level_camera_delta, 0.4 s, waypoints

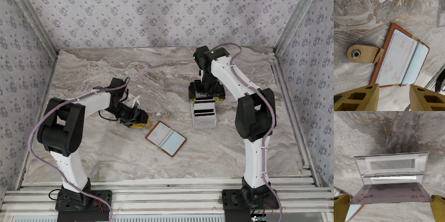R 150 854 542, -1 100 -2, 100 1 0, 84. L -99 909 457, 69 71 -13, 70 -70 -11, 29. Camera 970, -1 87 50, 100 1 0

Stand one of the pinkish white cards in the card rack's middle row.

R501514496500500499497 L500500500500500500499
